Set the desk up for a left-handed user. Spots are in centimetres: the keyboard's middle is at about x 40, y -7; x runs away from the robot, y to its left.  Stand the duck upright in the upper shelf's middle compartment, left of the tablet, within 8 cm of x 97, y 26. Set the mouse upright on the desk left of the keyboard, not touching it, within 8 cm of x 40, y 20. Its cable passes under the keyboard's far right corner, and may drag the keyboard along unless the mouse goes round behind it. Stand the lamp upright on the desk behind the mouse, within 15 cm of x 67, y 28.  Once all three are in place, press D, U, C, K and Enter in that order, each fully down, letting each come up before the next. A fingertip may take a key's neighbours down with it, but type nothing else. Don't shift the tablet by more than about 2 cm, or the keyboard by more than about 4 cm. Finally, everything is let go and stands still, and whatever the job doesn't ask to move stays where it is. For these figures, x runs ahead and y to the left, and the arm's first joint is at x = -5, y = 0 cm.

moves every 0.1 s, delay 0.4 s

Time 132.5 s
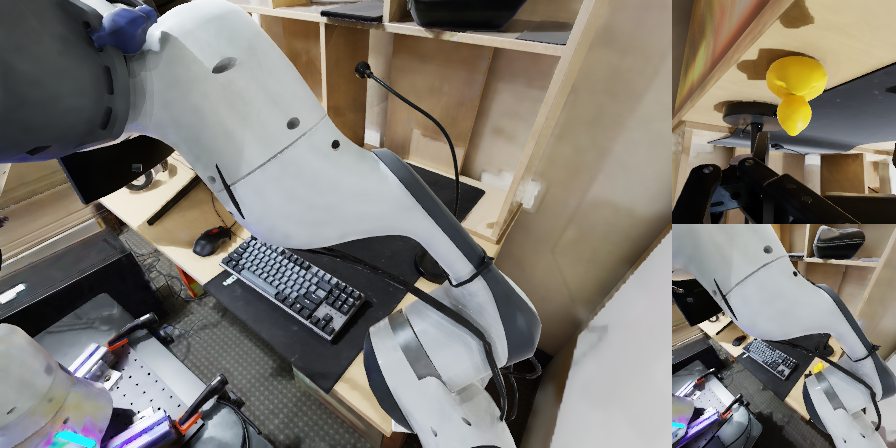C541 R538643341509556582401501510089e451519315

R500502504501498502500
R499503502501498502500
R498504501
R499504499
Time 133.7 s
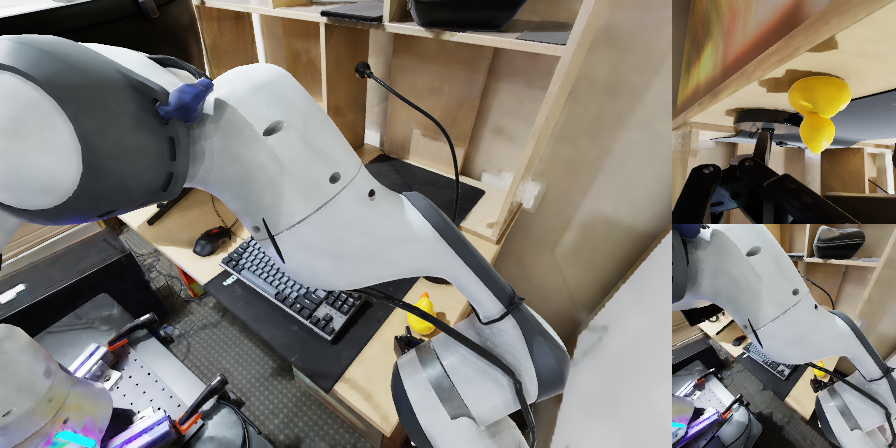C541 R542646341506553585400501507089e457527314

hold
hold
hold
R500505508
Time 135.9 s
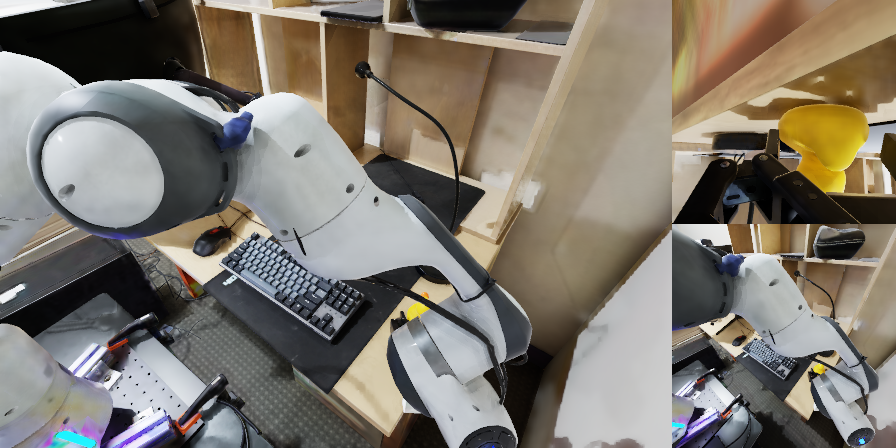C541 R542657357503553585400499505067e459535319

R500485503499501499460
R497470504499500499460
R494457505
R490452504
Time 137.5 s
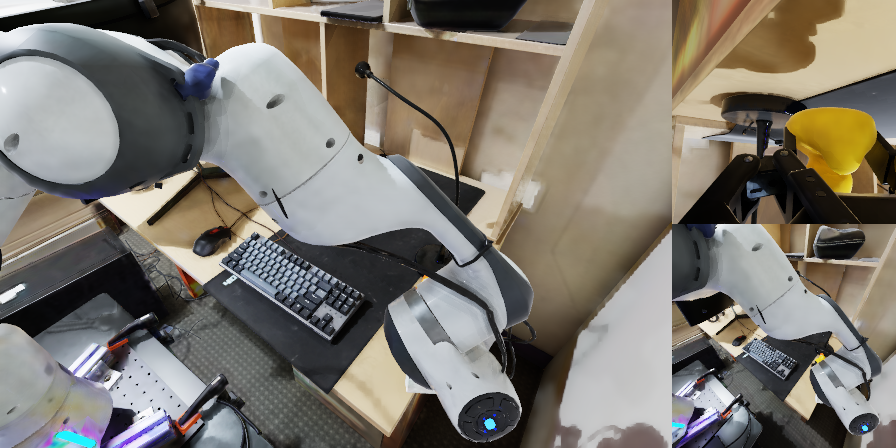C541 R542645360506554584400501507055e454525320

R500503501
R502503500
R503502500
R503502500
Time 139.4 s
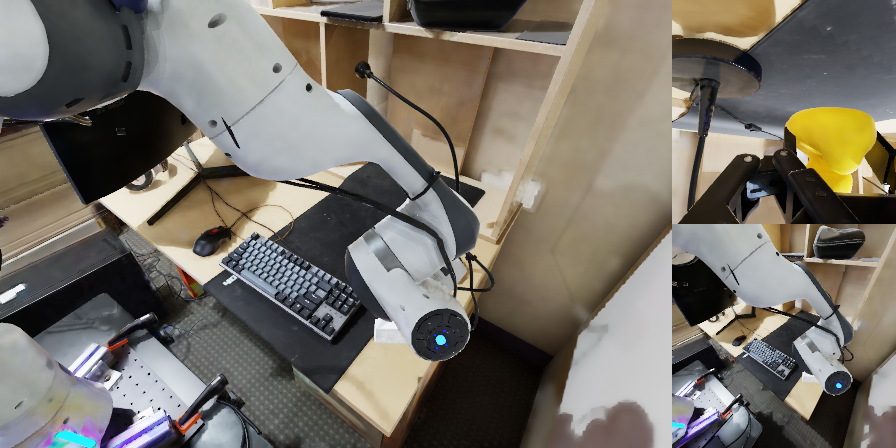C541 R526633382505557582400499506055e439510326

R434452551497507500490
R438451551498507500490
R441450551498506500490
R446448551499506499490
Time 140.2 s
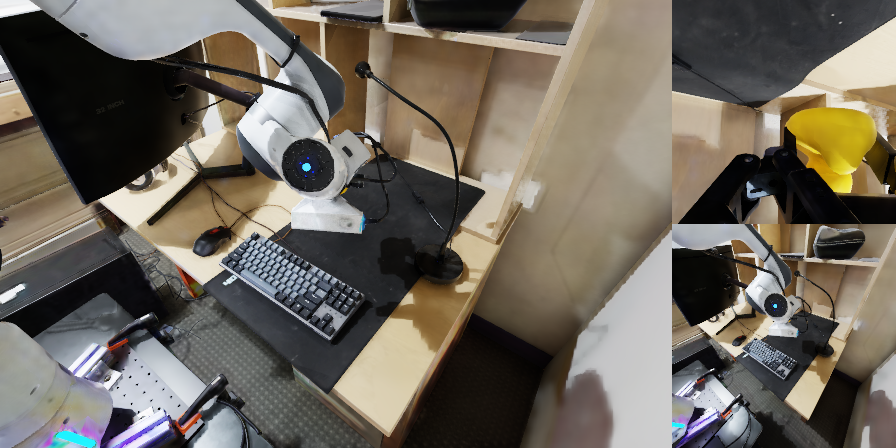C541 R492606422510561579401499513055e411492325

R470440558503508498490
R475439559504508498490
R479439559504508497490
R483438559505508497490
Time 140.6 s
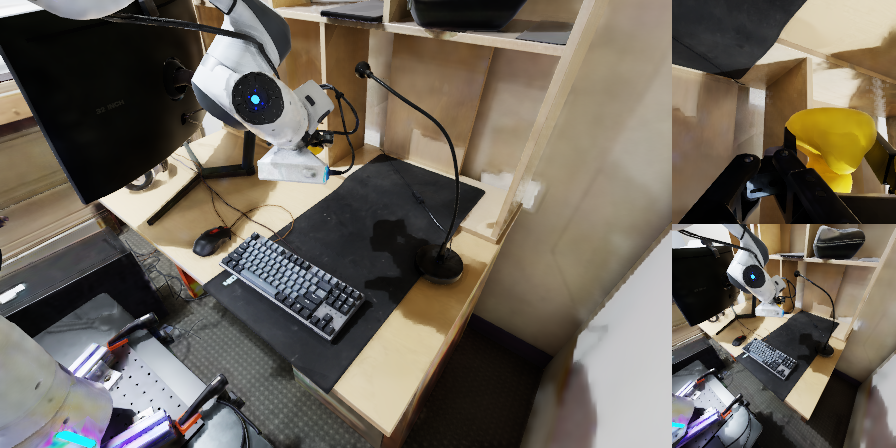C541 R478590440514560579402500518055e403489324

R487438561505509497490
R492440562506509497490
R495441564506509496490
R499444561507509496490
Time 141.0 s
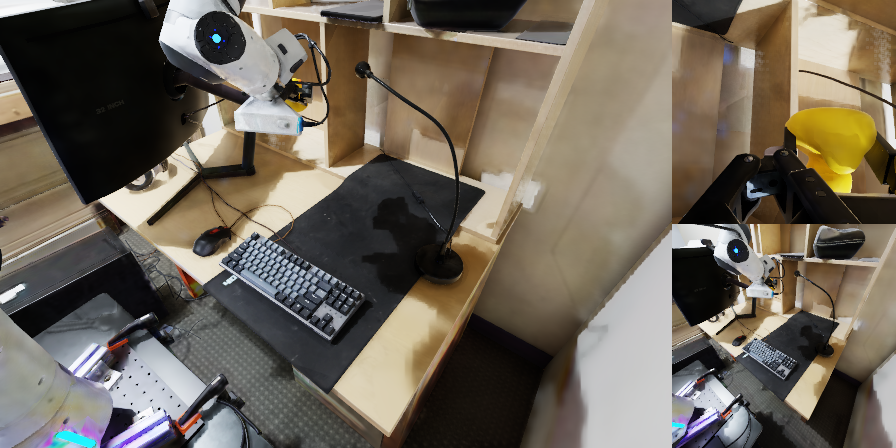C541 R469570458519554582403500523055e399489326

R502447558508509496490
R504450553508509496490
R507452549508508496490
R509450552509508496490
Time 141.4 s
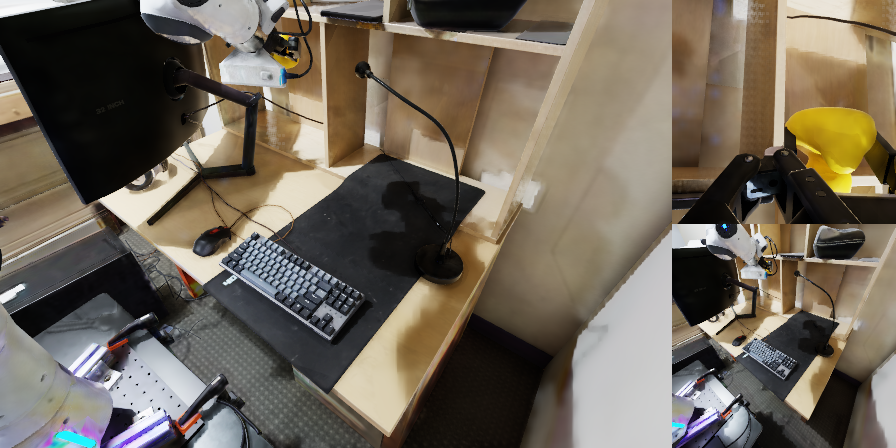C541 R465551476524549584404500528054e397491331

R509448556510508496490
R511454558510507496490
R511462560509506496490
R514475561507505496490
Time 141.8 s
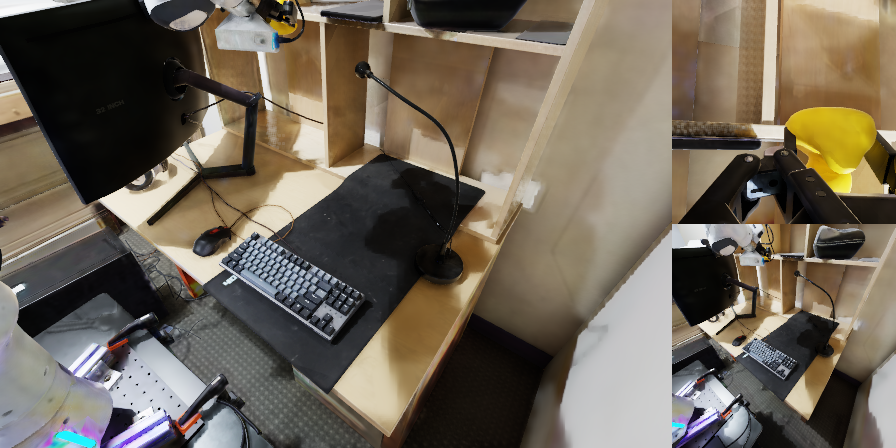C541 R464536490530543585406500533054e396495340

R519483562505504497490
R522492563504503497490
R523498563504502497490
R522505558504502497490
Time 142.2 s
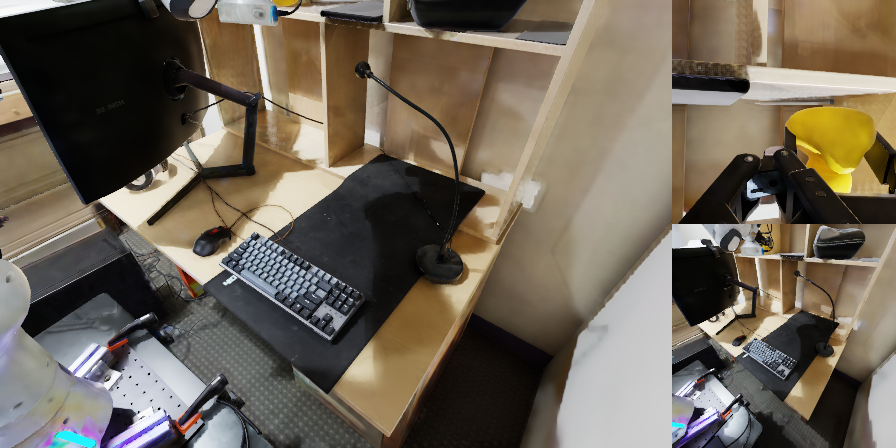C541 R466525504535536587408499538054e394503351

R522510552503501497490
R520515543503501497490
R517517535503501497490
R513515526504500497490
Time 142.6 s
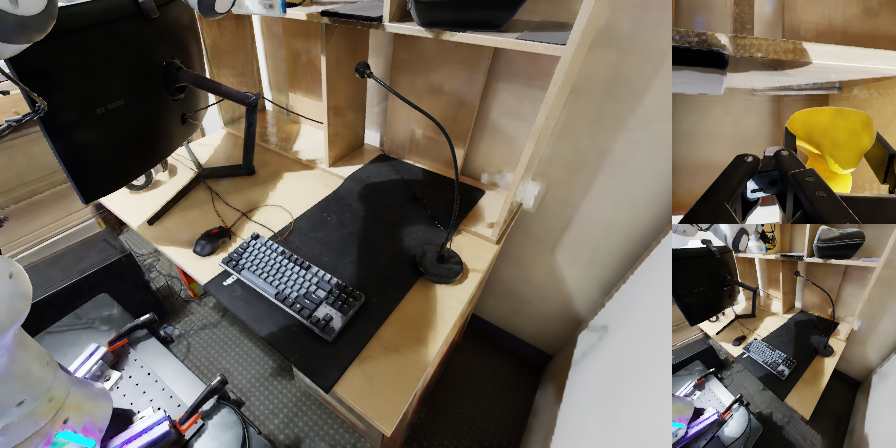C541 R471524519537535586408499540054e396517364

R509512519504500498490
R507508513504500498490
R506505508503500499490
R506501504
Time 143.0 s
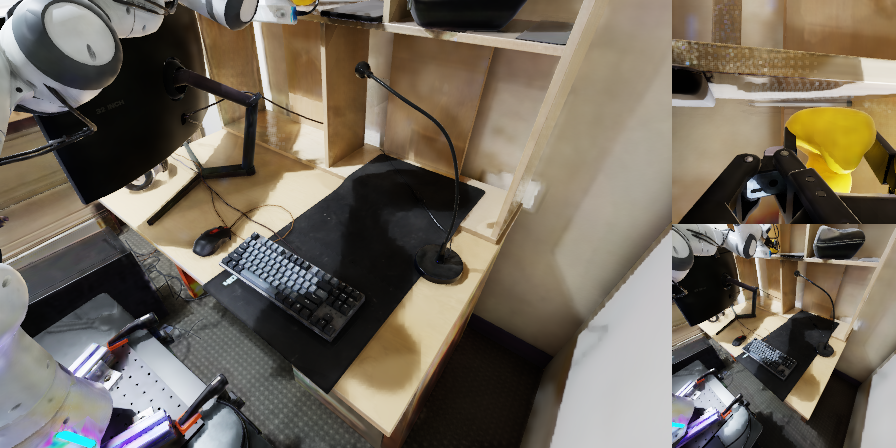C541 R475531529538535586409500541054e403534373

R506501502
R506501501
R506501500
R506501500
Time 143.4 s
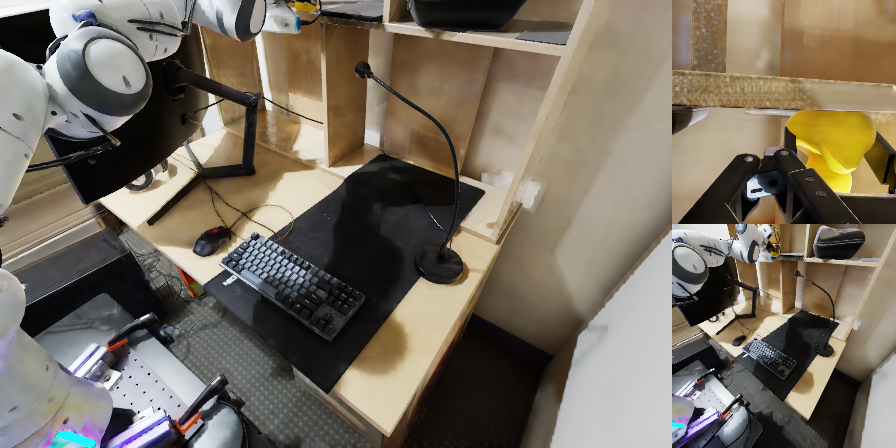C541 R476534532538532587409501540054e407543375

R506501499
R506501499
R506501499
R505501499
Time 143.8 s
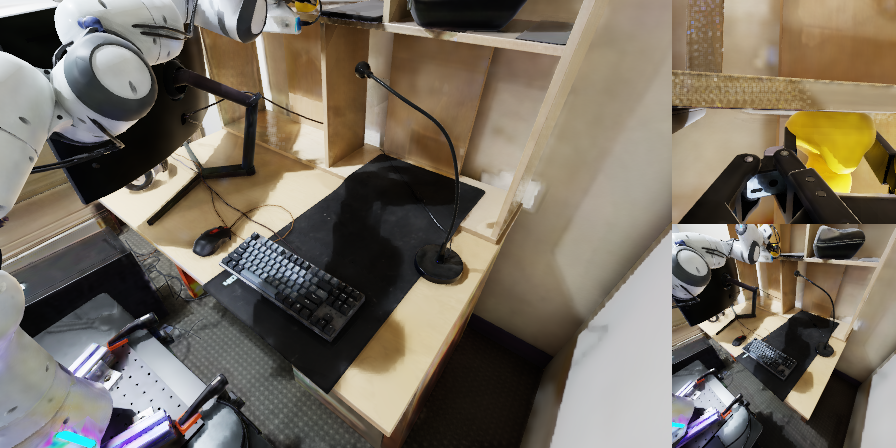C541 R475534532538532587408500540054e408544375

R505501499
R503501499
R502501499
hold
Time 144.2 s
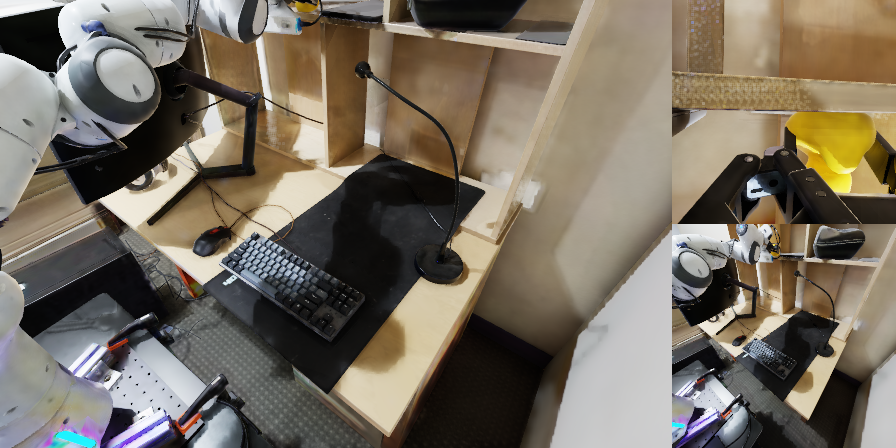C541 R476534533538531587409500540054e409546375

hold
hold
R501501499500500500535
R501501499500500500535
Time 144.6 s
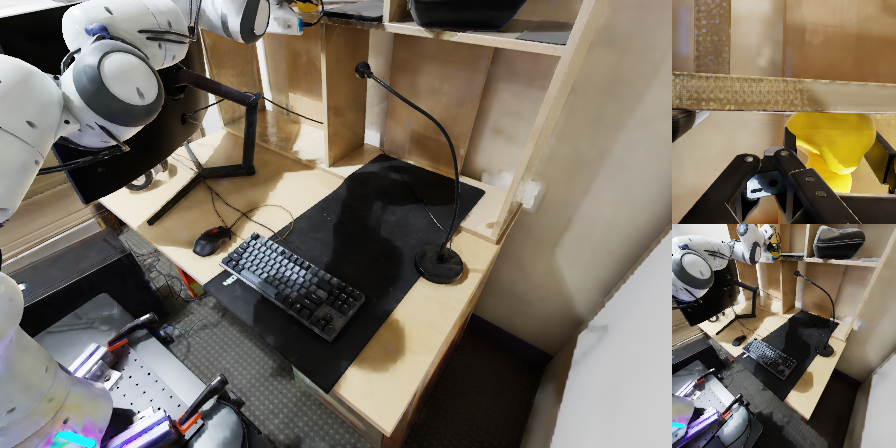C541 R477534532539531587409500541054e409546375

R501501499500500500535
R499499500500500500527
R496497501501499500518
R494495501501499500509
R493494499
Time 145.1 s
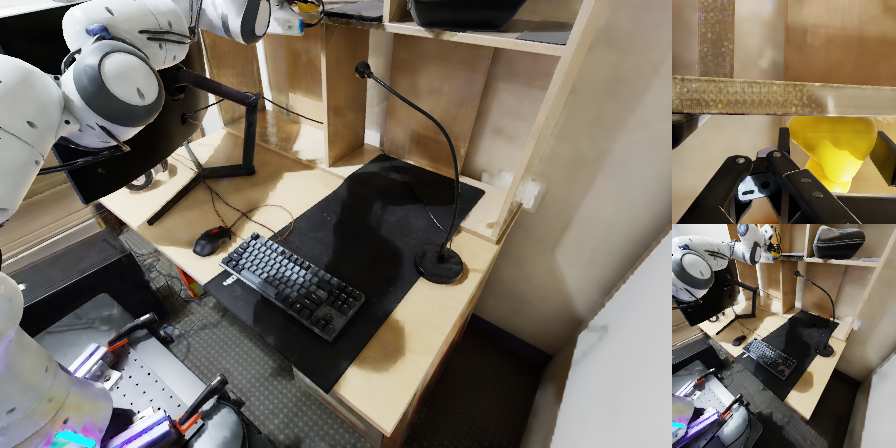C541 R478536532539532586409500541071e410546375

R493493496
R492491488
R490490481
R487490472
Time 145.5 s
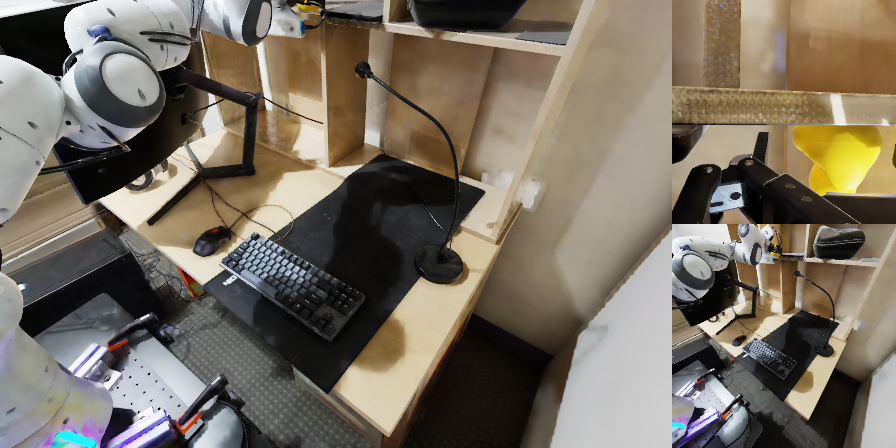C541 R478536532539532587409500541089e409546375

R483492464
R478496451497500502500
R474500440496500502500
R474514431493499503500
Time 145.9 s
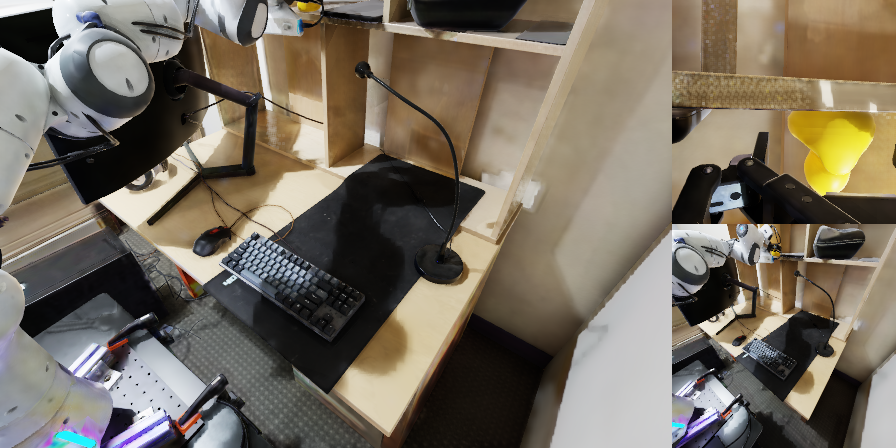C541 R476533530539529587409500541089e405538374

R474528424490499504500
R480551419486498505500
R486564416483497506500
R491573415482496506500
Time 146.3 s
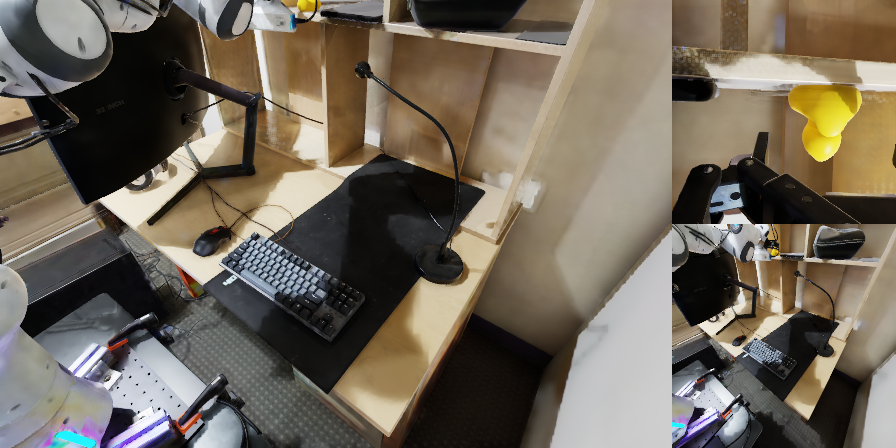C541 R472529521539528588409500541089e399521366

R495574414481496506500
R495572415482497505500
R495571417482497505500
R493571419482496506495
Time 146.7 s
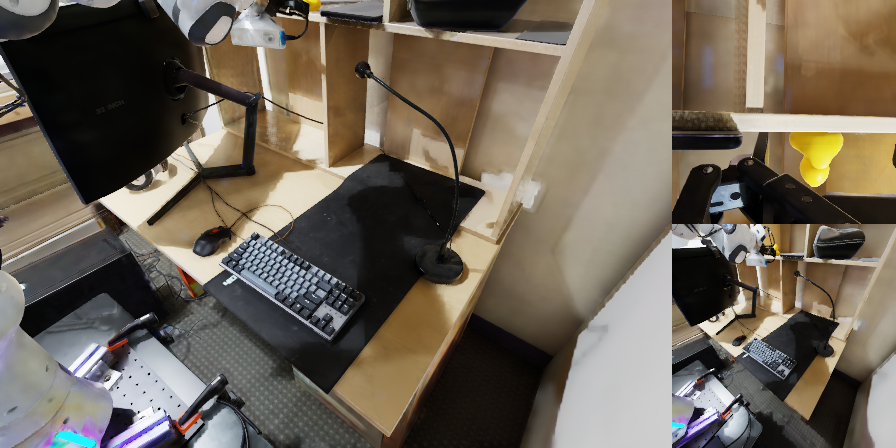C541 R468545503535541584407500538089e399505353

R494570420483496506495
R499568421484496506500
R503566422485497506500
R509564423486498506500
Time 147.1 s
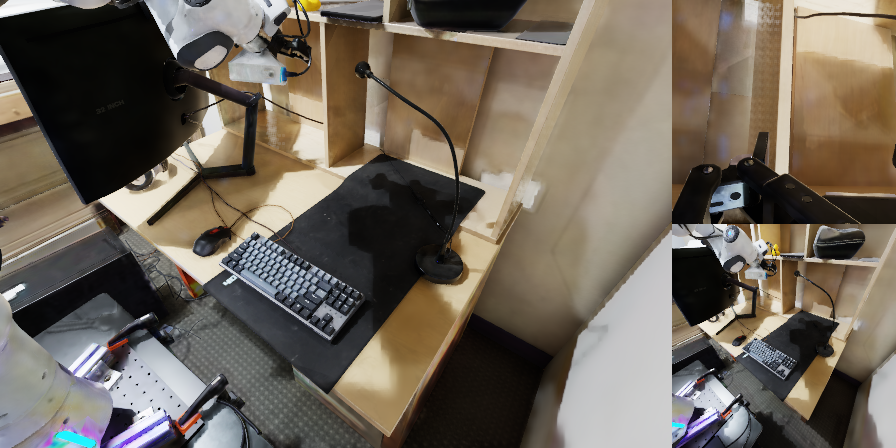C541 R468567483530557576406502535088e401498342

R514562424487499506500
R521559425489501505500
R527556427491502504500
R535552430493504503495
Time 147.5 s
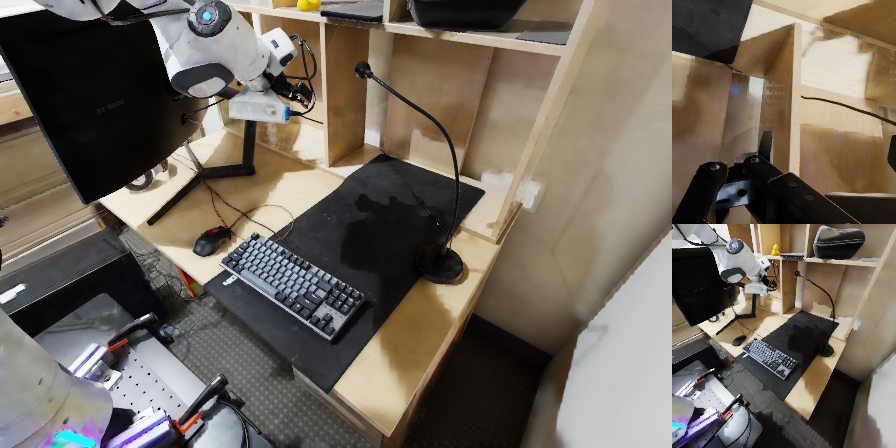C541 R469588462524570567405502532084e403495336

R541550433495505503495
R550547438496506502500
R557547441498507501500
R564543445500509500500
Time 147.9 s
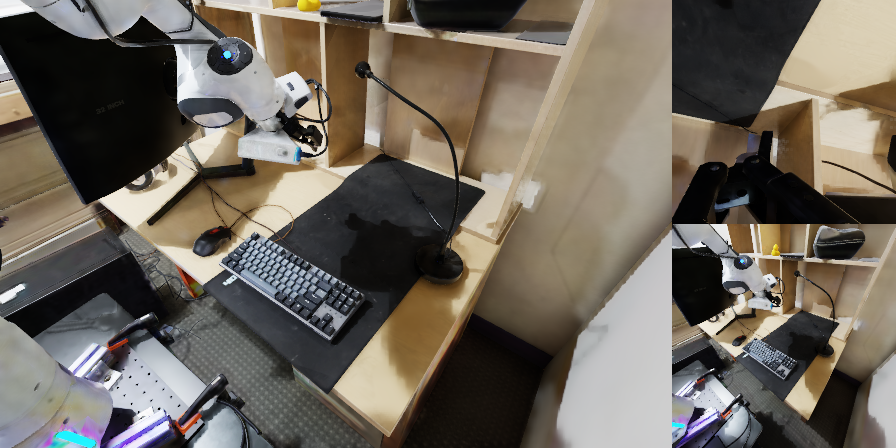C541 R476607441522579558406502533083e407494333

R570540450502510500500
R578534457504511499500
R584530460505512498500
R590526463507513496496
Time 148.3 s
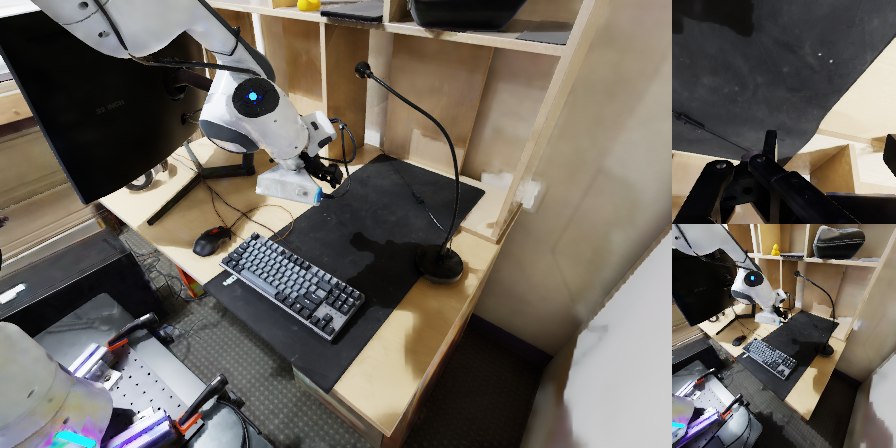C541 R490620421524581553408503539079e415497332

R593523464508514495500
R595521466509515495494
R597520466509515495500
R593519468508514495500
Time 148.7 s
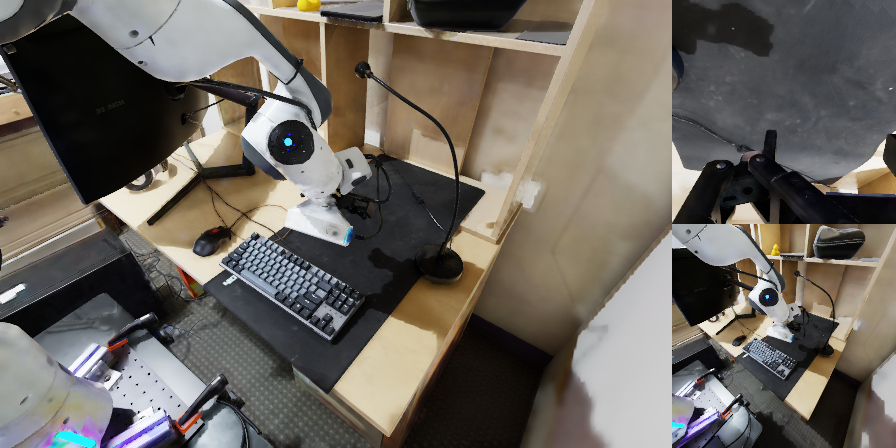C541 R511629407530579553412502548079e425502332

R589519469507514495500
R573516476506512495500
R559514483505509496500
R539510492503506497500
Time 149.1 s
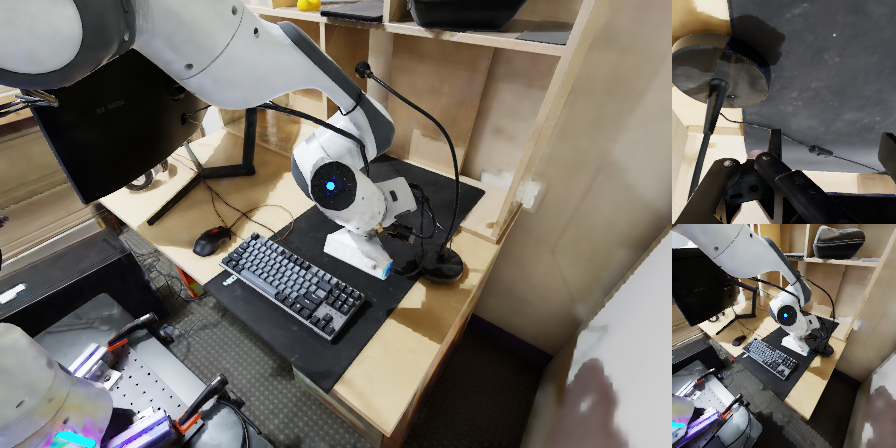C541 R535633395540574554420500560073e436509331

R526506497502504497500
R517503499501503498500
R513501499501503498500
R511501498501503498500
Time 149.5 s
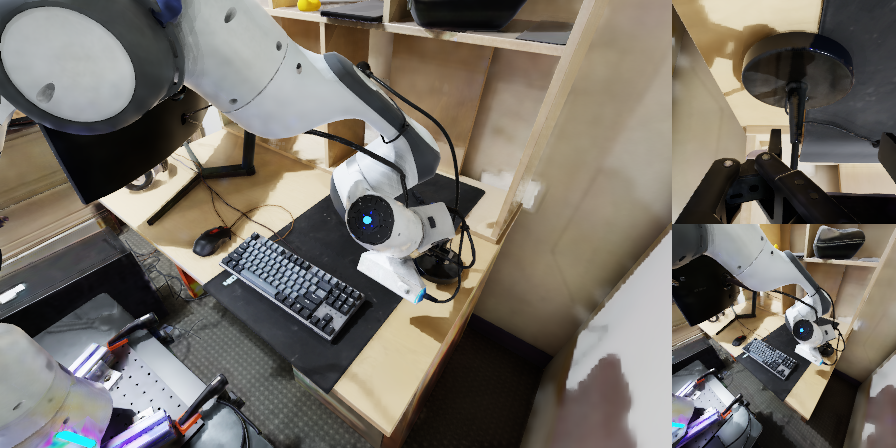C541 R551637389547570554425499566073e443516331

R510501497500503498500
R509502497
R506503497
R503502498
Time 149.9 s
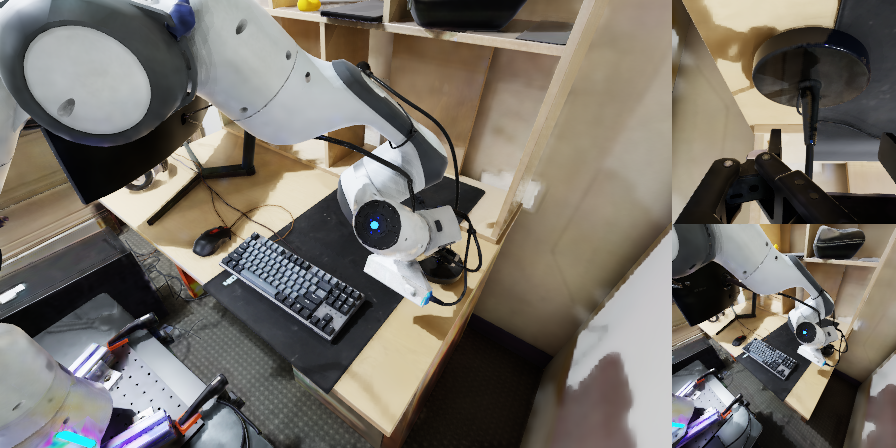C541 R553637389548569554426499567073e444519332

hold
hold
hold
hold
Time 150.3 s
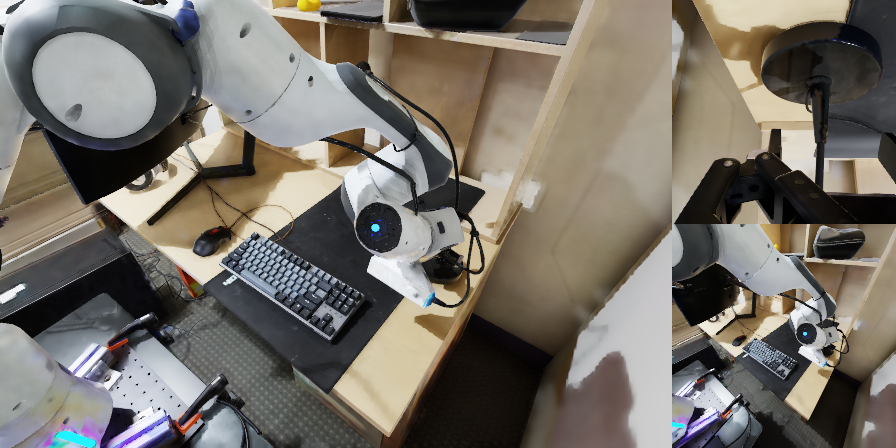C541 R555638388550568554427500568073e445520332

hold
hold
hold
hold
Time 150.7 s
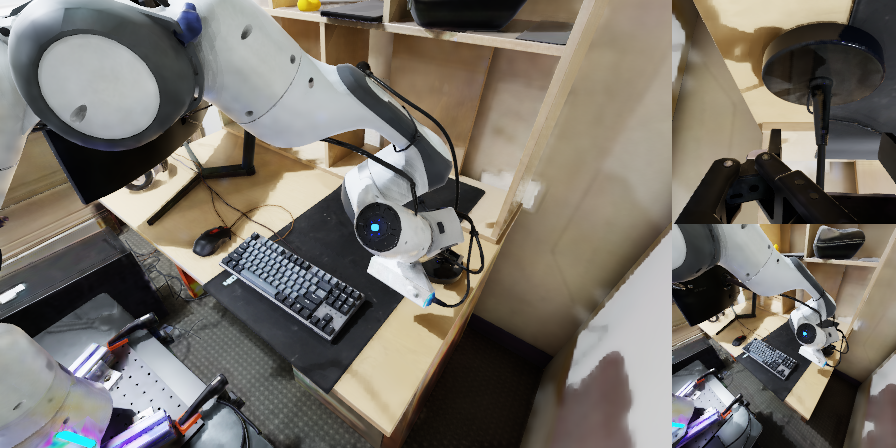C541 R555638389550568553427500568073e445520333

R503508505
R507517511
R511526517501499501485
R516533521500499500485
R518533520500500500476
R519529519500500500485
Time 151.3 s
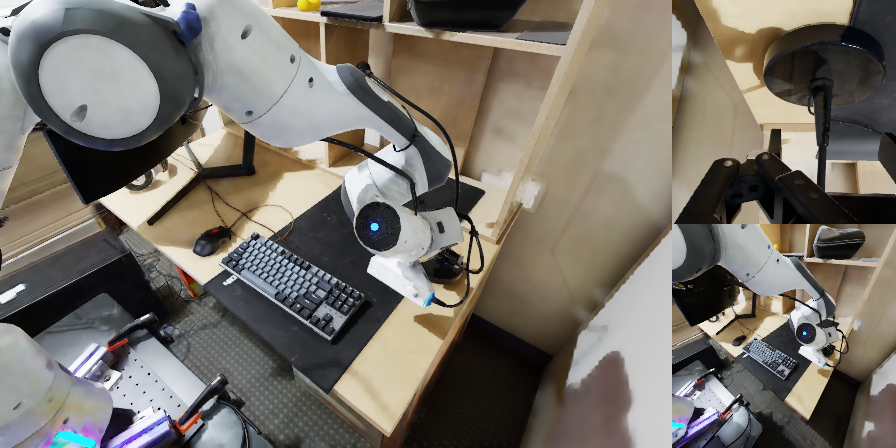C541 R556638389550568553427500569073e446522333

R518523515500501501487
R517518513501501501495
R513512509
R509508505
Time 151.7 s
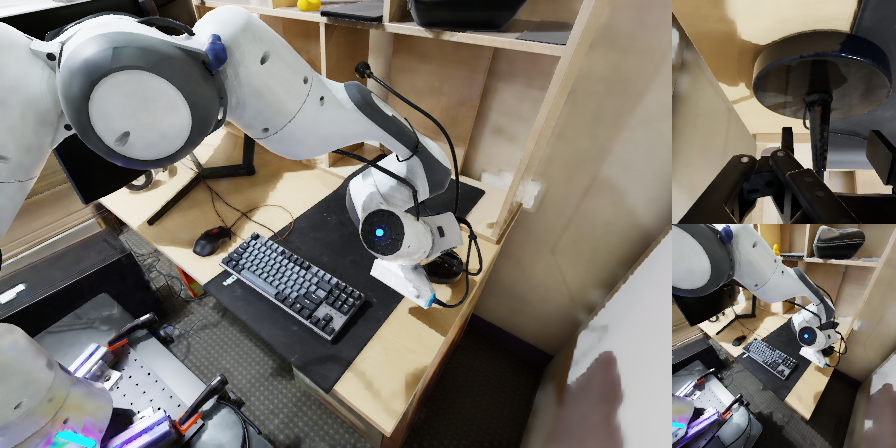C541 R558646394550568554426501567051e448528336

R506505503500501501460
R504504502500501501460
R503503501500501501460
R503503501500501502468
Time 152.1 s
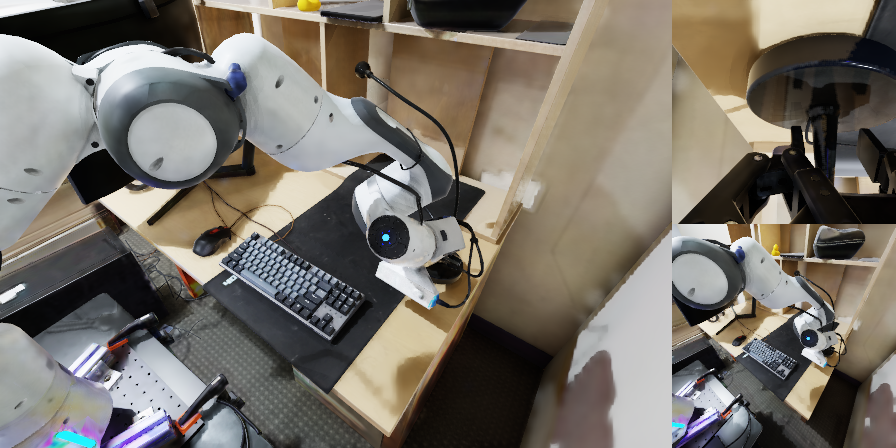C541 R561650397550568554426501568045e450534338

R502504501500501502477
R501504502500500501481
R500494502500500501481
R499485502500500501481
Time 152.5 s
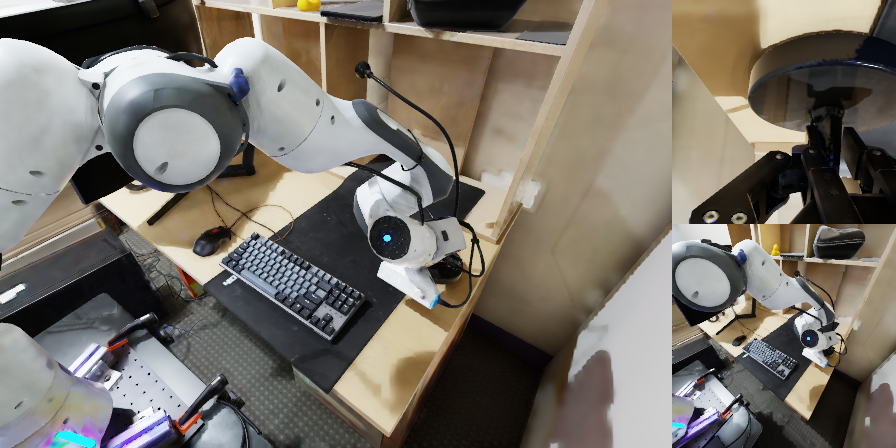C541 R562650397550568553427501568019e451535338

R497473503
R494461505
R493455505
R492451505
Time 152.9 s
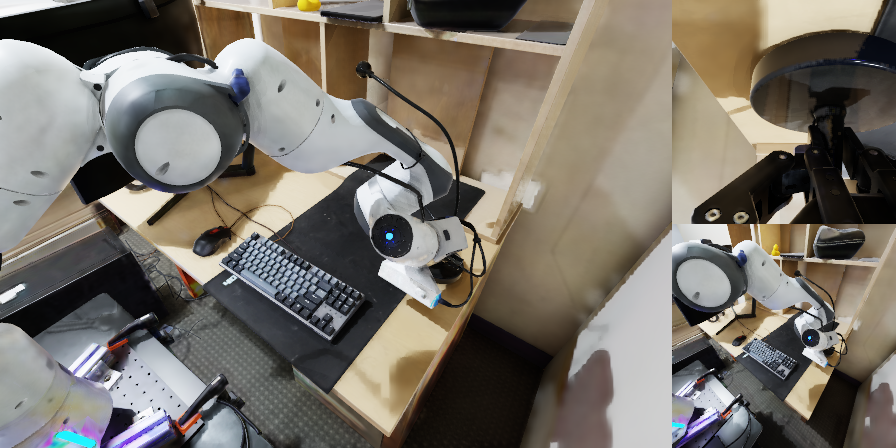C541 R563650397550569553427500568019e451535339

R491457502
R490465499
R490473497
R491478496
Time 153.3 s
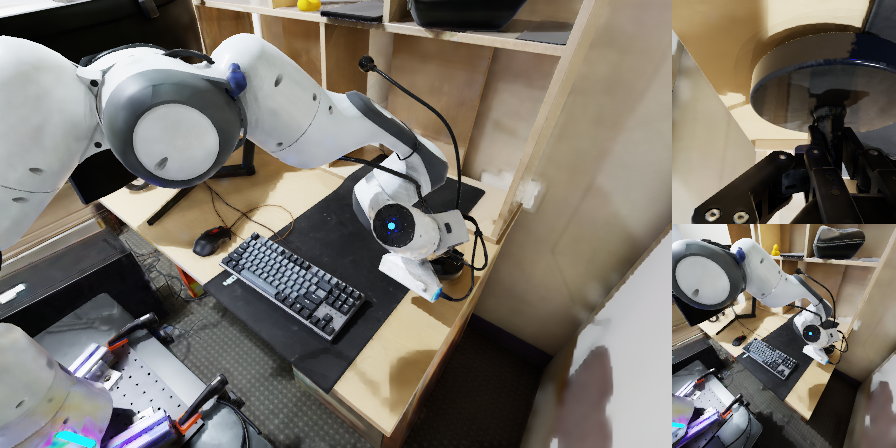C541 R563646399550570552427501569019e450533339

R491479496
R492479497
R493478498
R495480499
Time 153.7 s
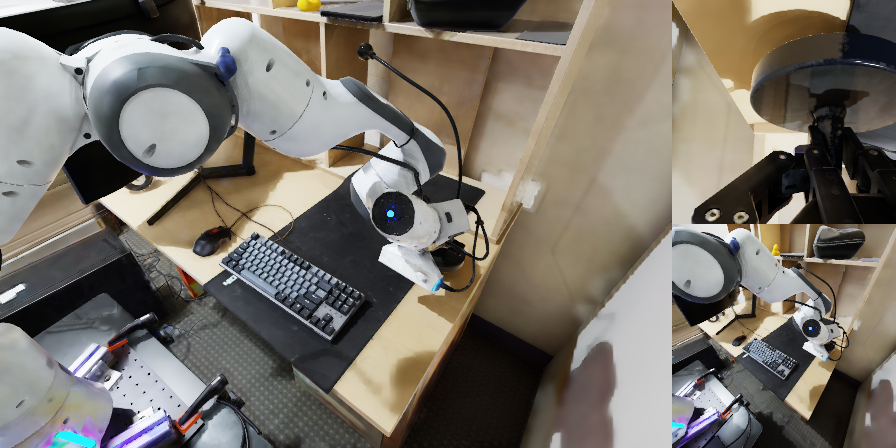C541 R562643399550569552427501569019e448531339

R496485500
R497492501
R499498502
R500503502
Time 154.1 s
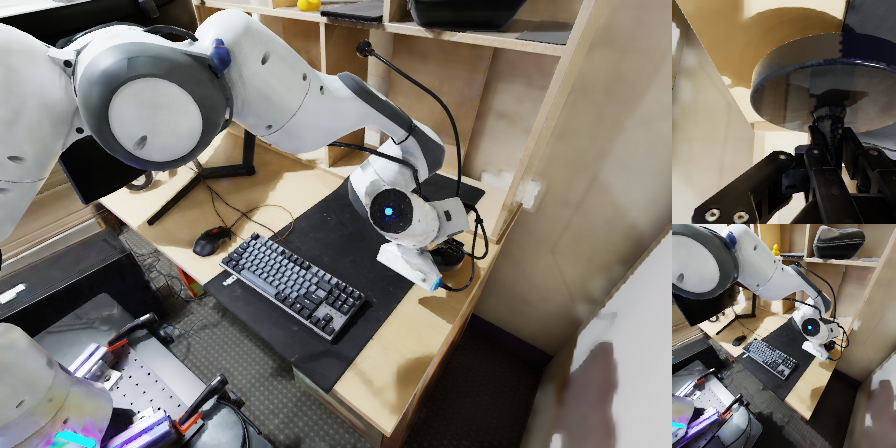C541 R561639398550569552428501569019e447528338

R502504501
R503503501
R504502501
R505502501
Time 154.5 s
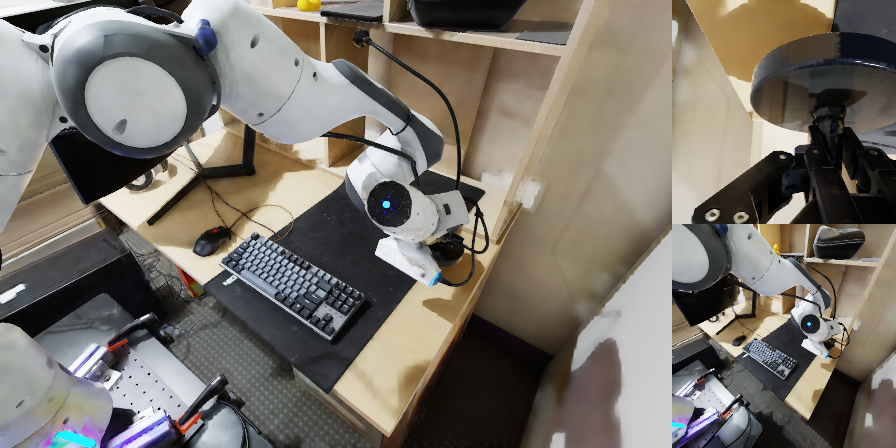C541 R560636399550569553427500568019e446525337

R505502501
R504502501
R504502502
R504502502
R504502502
R504501502
R503501501
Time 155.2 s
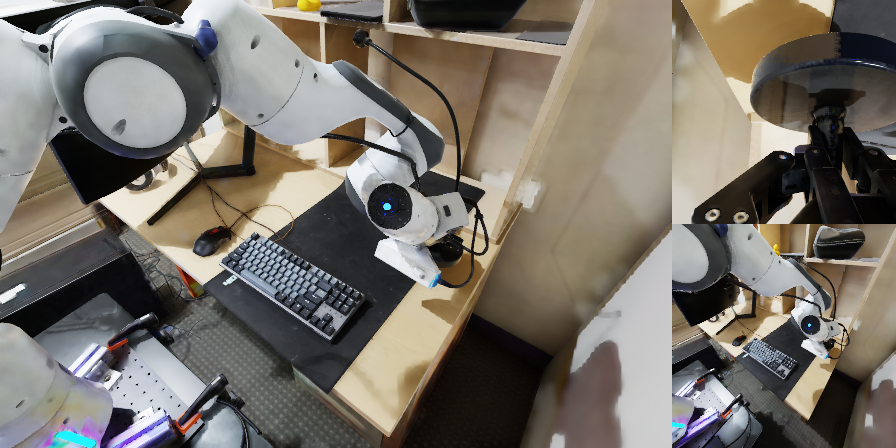C541 R560637398549569553427499568019e446525337

hold
hold
R492499506500498499490
R485499513500497500490
R471499524500493500490
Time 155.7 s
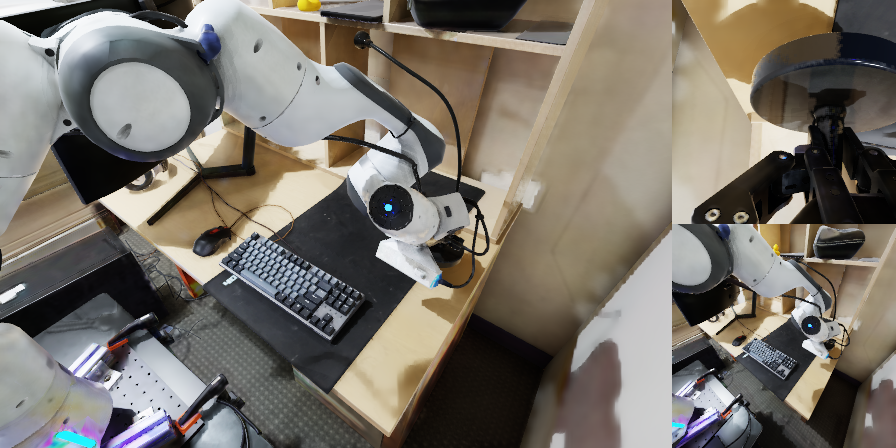C541 R561637399549569553427500568019e446526338

R460498532500491499490
R445498542499488499490
R433497547499486500490
R423495552499484500490
